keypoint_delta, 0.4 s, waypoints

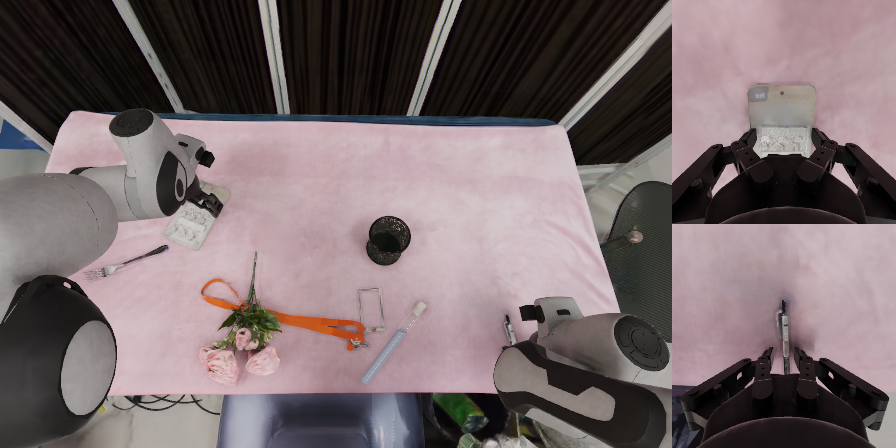R 396 810 35, 0 100 0, 100 0 4, 33. L -324 813 372, 0 100 0, 93 0 -36, 85. Camera 829, 1 93 38, 100 -1 0

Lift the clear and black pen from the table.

R499497498532501501466501498 L500504504500500501500499501
